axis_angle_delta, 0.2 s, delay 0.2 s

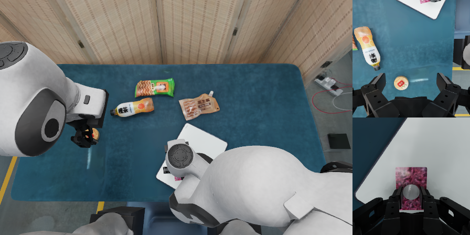R 252 -12 28, 0 0 -100, 22 -98 0, 27. L 332 245 317, 0 -3 -100, -100 0 0, 85. Camera 156 -12 867, 37 3 -93, 5 -100 -1

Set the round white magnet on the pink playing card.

right position: 0.2 0.0 0.3; rotation: -0.19 -0.97 0.18 0.3; gripper: 1.7
